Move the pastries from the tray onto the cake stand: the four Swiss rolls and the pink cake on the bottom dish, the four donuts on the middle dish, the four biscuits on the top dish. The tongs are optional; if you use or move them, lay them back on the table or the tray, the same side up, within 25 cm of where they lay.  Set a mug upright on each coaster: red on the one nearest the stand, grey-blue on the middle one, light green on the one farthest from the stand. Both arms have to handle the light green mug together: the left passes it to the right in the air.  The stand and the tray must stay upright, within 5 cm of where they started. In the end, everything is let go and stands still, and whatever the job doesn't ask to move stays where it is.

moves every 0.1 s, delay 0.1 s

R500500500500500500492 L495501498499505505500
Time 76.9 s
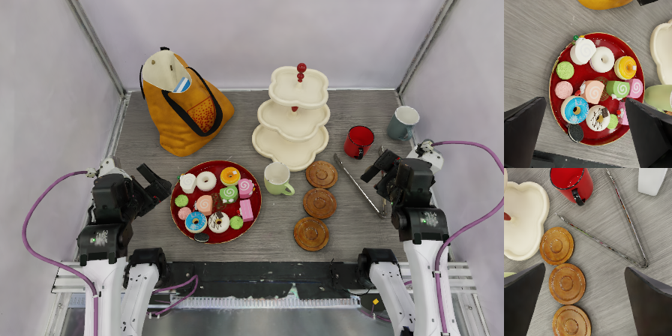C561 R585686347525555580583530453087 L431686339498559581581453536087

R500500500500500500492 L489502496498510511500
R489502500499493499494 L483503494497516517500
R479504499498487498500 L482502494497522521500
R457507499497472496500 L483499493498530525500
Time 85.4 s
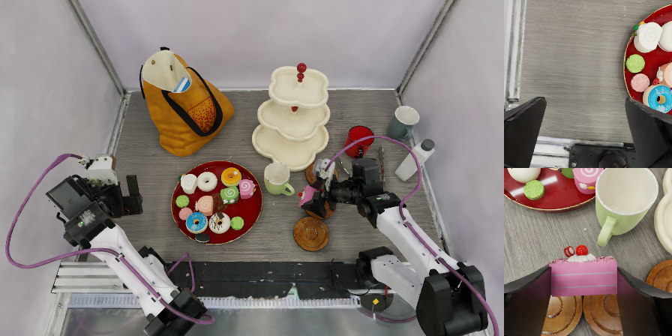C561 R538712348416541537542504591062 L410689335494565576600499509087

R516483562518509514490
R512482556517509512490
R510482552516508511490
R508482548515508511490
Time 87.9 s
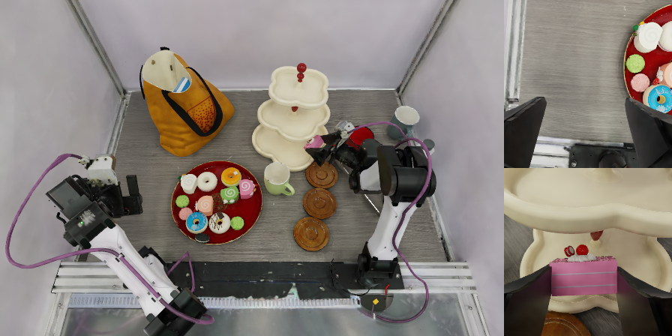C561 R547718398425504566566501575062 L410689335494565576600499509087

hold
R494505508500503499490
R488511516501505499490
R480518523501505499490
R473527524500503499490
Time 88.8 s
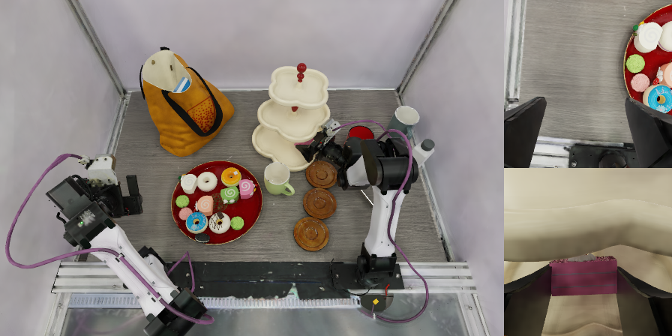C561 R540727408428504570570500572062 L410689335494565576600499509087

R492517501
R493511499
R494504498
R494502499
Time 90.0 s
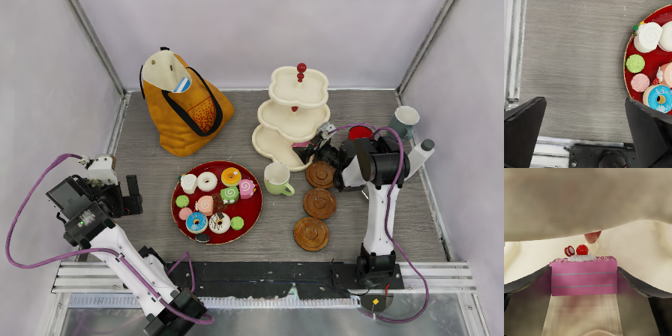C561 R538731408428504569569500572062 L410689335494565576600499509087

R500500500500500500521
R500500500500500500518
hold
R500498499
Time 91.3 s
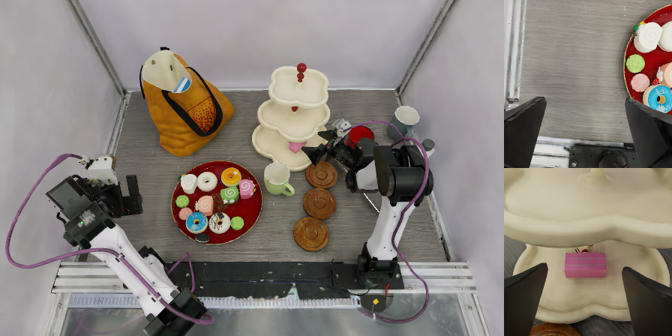C561 R547716399428505570570500572081 L410689335494565576600499509087

R506512456480500489500
R505509457481501488500
R502507457482500489500
R499508454482500489500
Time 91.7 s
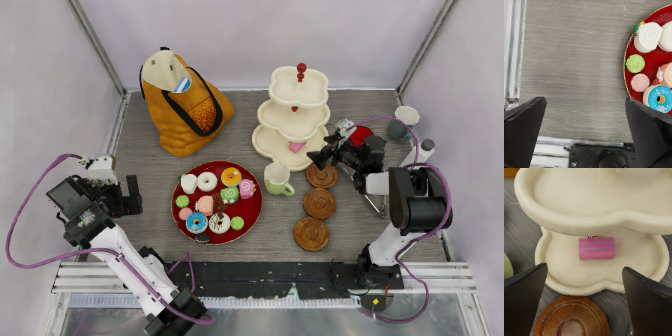C561 R549711390430518569571501571081 L410689335494565576600499509087

R491510445480499489500
R485513438478499488500
R472508436482499490500
R464505437486500491500
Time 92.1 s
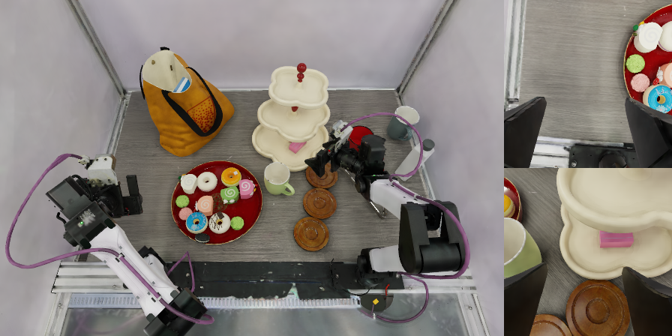C561 R542706377431530565569502572081 L410689335494565576600499509087

R455501444492499495500
R451497452496499498500
R452502458496499498500
R454508460495499496500
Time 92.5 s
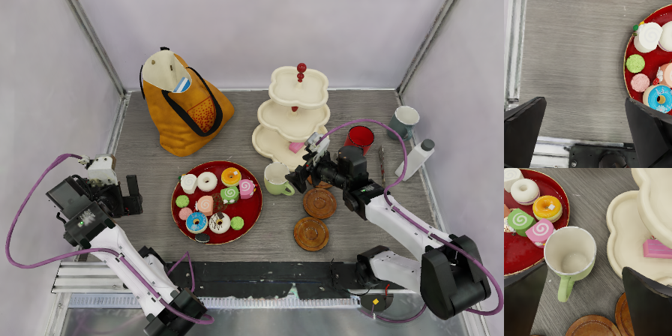C561 R522700361425531558561500579081 L410689335494565576600499509087

R454515460493499491500
R453517461492498487500
R454525462488495478500
R458533462485493471500
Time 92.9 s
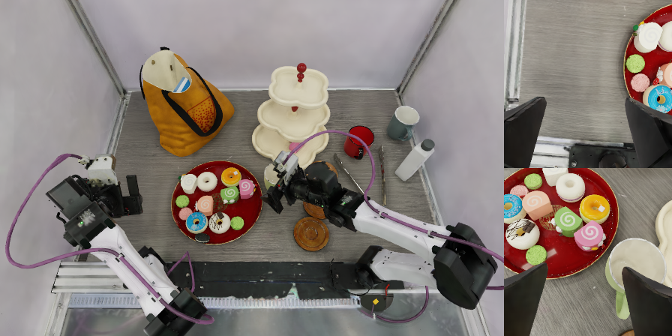C561 R503703346422542547552500585081 L410689335494565576600499509087

R465540463483492466500
R472545462482491463500
R469538476489492476500
R463528489496493491500
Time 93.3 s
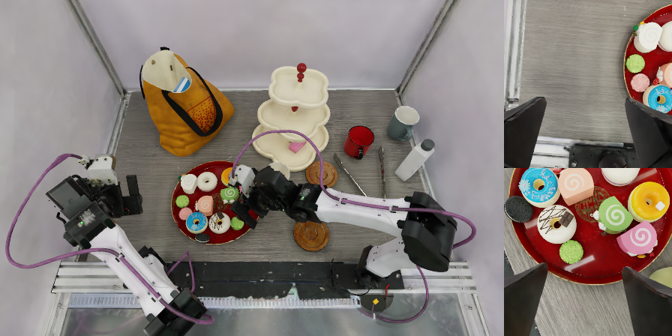C561 R486712335433568530540499592081 L410689335494565576600499509087

R479525496498497497500
R490521499499498499500
R495508500
R497501500
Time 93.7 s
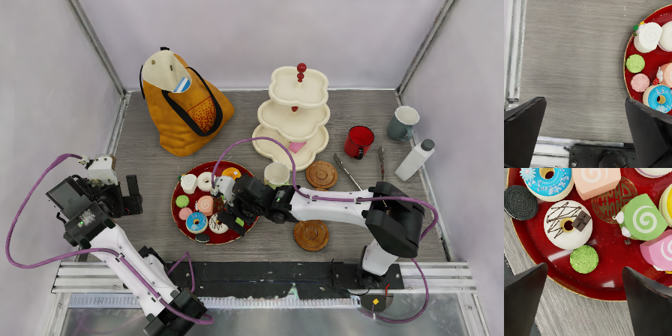C561 R482721334436572527538499593081 L410689335494565576600499509087

hold
R501502499
R501503498
R502503498
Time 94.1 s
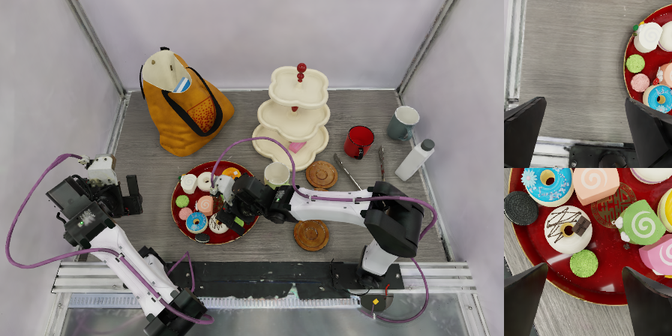C561 R481720335434571527538499593081 L410689335494565576600499509087

R502503498
R503503498
R503503498
R503503498
R502503498
R502502499
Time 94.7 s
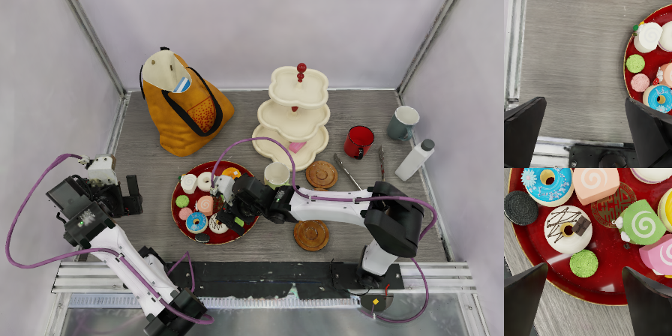C561 R481720334435571527538499593081 L410689335494565576600499509087

hold
hold
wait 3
R500510499500500501473
R499521498500500501473
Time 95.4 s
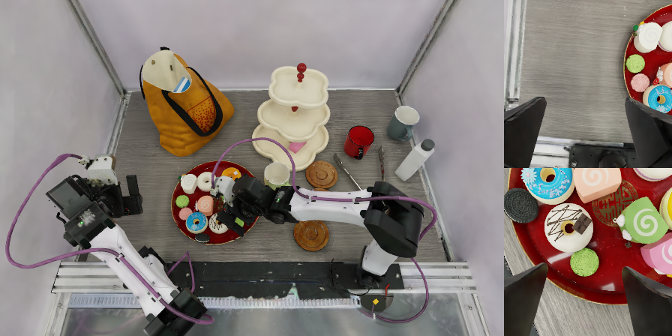C561 R482721334435571526537500593075 L410689335494565576600499509087

R498532498500500501480
R495537500
R494535501
R495529501
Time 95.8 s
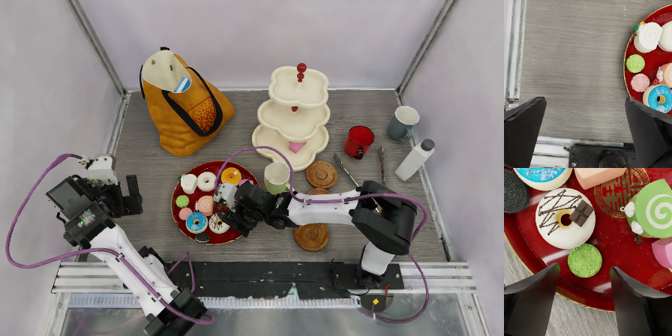C561 R483733333437573525537500593055 L410689335494565576600499509087

R493514502501500503500
R492503503502500503500
R494501501
R495500501
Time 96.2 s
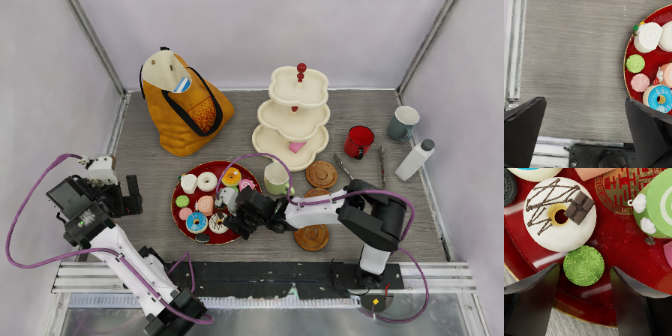C561 R483736333435572526537500593055 L410689335494565576600499509087

R496501501
R497501501
R497501501
R498499501
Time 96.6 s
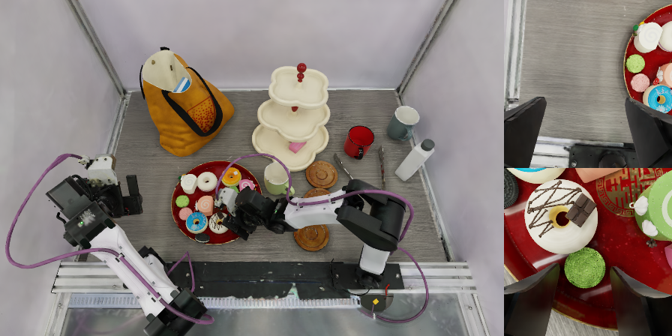C561 R482737333435571526537500593055 L410689335494565576600499509087

R499499501
hold
hold
R499499501500500500466
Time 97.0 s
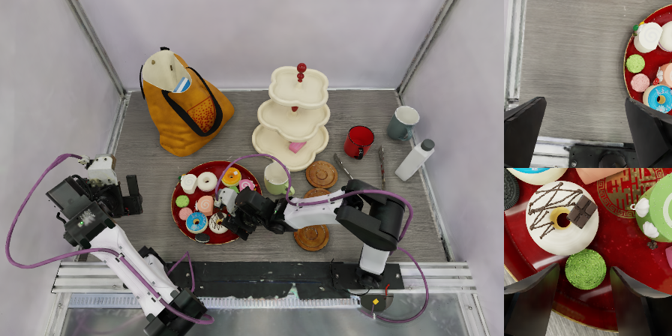C561 R482737333435571526537500593055 L410689335494565576600499509087

R500499501500500500466
R500499501500500500475
R500498501500500500479
R500498501500500500479
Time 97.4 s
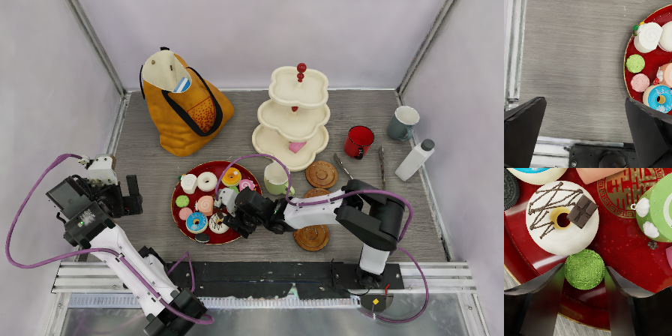C561 R482737333435571526537500593042 L410689335494565576600499509087

R500498501500500500479
R501491500
R503484499499500499490
R504476499
R504468499499500499490
R508459498499501498490
R512453498499501496490
